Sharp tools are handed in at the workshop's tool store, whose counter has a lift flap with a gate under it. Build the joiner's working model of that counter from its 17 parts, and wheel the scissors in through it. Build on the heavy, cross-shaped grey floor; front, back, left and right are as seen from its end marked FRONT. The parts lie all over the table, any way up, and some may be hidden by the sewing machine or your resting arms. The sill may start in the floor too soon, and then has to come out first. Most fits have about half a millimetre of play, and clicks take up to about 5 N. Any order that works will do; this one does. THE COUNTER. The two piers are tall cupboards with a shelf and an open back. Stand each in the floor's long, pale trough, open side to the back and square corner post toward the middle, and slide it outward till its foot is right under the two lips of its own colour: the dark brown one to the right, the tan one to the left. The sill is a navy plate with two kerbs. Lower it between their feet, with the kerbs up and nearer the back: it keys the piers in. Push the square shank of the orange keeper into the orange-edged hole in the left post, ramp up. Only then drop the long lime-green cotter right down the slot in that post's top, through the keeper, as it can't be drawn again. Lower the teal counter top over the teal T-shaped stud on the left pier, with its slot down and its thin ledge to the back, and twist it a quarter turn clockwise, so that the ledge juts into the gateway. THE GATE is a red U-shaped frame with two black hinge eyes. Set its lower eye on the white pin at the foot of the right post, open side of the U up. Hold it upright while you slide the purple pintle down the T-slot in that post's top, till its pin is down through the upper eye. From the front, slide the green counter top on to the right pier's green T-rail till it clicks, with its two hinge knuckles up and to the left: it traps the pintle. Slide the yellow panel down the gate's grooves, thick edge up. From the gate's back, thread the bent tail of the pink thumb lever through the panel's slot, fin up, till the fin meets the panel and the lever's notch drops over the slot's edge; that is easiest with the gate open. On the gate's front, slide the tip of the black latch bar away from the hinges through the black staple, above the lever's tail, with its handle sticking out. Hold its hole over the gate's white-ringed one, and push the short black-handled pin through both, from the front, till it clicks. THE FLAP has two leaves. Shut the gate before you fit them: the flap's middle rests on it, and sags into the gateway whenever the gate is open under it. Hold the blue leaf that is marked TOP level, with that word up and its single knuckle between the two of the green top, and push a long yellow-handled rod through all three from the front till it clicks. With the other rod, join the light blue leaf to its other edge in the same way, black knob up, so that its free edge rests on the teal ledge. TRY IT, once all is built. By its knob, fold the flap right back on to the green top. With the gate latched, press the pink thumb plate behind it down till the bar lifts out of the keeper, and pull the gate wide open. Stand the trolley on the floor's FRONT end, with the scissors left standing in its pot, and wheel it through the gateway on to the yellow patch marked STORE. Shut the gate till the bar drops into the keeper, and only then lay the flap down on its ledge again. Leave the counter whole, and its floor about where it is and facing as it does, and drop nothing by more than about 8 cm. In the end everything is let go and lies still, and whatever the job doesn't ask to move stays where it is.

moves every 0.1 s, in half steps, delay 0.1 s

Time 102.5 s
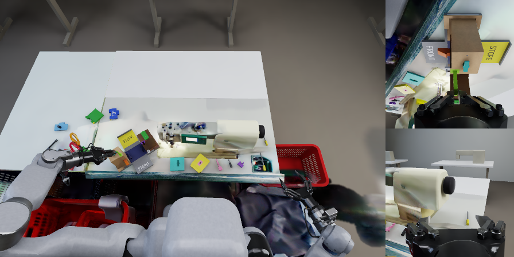C564 R612744311466529589593500536088e582749177 L403746339558570542442499581008e386633244

L500516498e484516495
L500516498e484516495
L502510500
L500510500
L500512500
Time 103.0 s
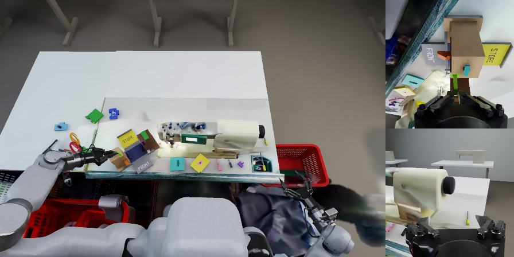C564 R612744311466529589593500536088e582749177 L403749339558570542442500581008e384636244

L500514500
L500514498
L500514498
L500516498e488514497
L500516498e486514497
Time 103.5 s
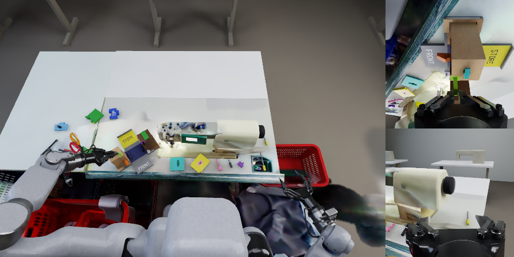C564 R612744311466529589593500536088e582749177 L403751339558570542442500581008e382637244

L502512500
L500510500
L500512500
L500512498
L500514498
